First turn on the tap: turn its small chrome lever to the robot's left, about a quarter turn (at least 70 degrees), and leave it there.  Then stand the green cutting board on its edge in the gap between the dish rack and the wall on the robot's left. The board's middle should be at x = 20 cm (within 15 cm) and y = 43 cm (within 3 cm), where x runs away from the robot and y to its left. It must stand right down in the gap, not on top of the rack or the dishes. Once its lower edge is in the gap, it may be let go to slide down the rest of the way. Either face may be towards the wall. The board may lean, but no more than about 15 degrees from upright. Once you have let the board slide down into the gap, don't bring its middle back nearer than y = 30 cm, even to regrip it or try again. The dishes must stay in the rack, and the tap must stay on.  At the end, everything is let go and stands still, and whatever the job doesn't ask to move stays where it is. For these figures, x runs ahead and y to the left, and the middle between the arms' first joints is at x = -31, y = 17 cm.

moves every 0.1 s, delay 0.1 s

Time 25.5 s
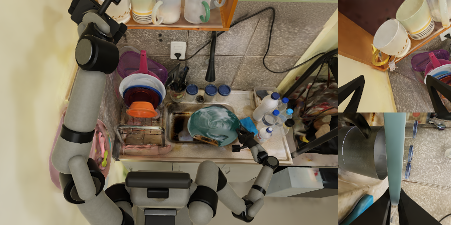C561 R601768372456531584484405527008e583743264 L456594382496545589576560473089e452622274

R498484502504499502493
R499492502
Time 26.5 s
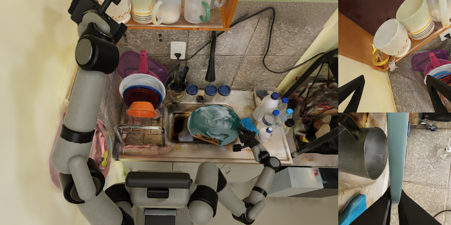C561 R600763371455528585486404524008e583742263 L456594382496545589576560473089e452622274

hold
hold
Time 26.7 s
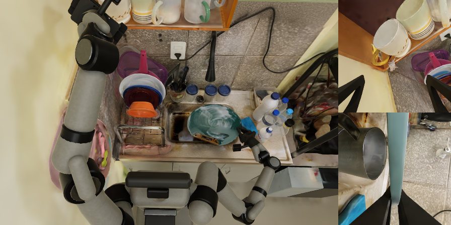C561 R600763371455527585486404523008e583742263 L456594382496545589576560473089e452622274

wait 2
R491485496501500503493
R481469493503500506493
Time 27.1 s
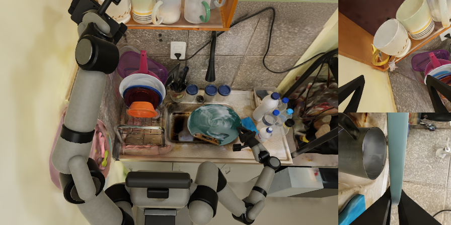C561 R600762371455527585486404523008e582742262 L456594382496545589576560473089e452622274

R471459489504499509493
R468463486502500511493
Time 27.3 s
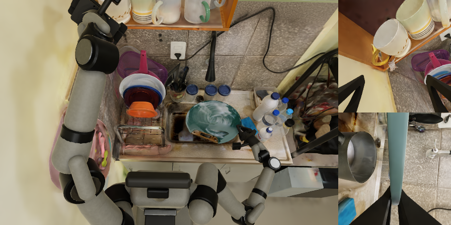C561 R594749371453519586492402518008e581743257 L456594382496545589576560473089e452622274

R468463486502500511493
R467462487503499510493
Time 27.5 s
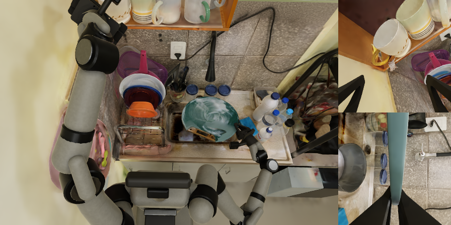C561 R589743369453515587498401516008e579743253 L456594382496545589576560473089e452622274

R466461489505494508493e486508492
R465461491506490507493e491508501
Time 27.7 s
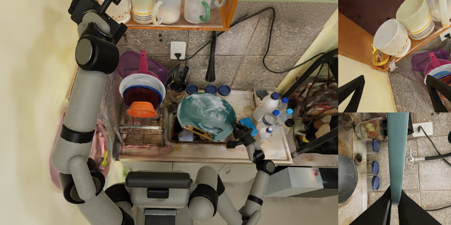C561 R581732366449507586506401512008e576744250 L456594382496545589576560473089e452622274

R467464494508487506493
R467465496510484504493
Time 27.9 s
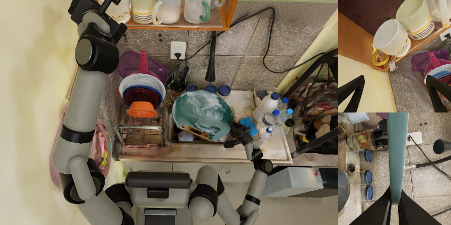C561 R576726365445502583509401508008e575745251 L456594382496545589576560473089e452622274

R468471498509482502493
R468473500509482501493
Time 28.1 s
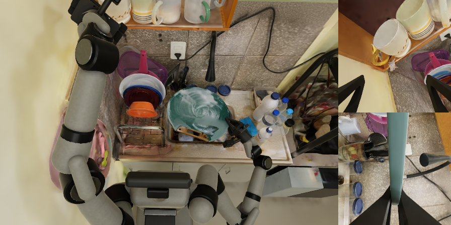C561 R570719365436495576510401502008e577744254 L456594382496545589576560473089e452622274

R465470503510483500493
R460468505510483499493
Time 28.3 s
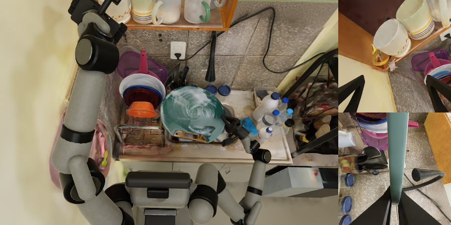C561 R563713365427490568511401496008e581742259 L456594382496545589576560473089e452622274

R455468508510483496493
R451469509511483494493
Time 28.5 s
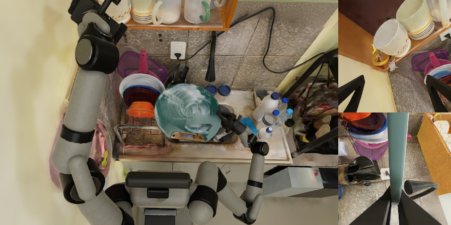C561 R555706367420486558511401491008e584741265 L456594382496545589576560473089e452622274

R451470511511485493493
R451469512510487492493
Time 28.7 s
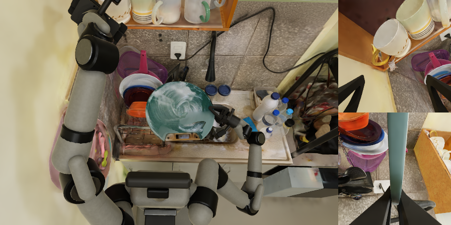C561 R546700370413486548508401485008e588738274 L456594382496545589576560473089e452622274

R451468511509489490493
R453468512508490489493e506475546
